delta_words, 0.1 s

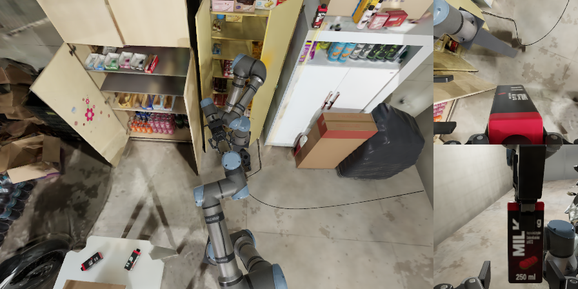R 49 1072 567, 35 31 -88, -94 14 -32, 61. L 63 1063 476, 2 94 34, 34 32 -89, 43. Camera 1725, 0 87 49, 100 0 0

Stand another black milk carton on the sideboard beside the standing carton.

R left 5 down 2 near 1 tipaway 1 cw 1 close 1 L right 3 up 4 away 3 tipaway 1 close 39
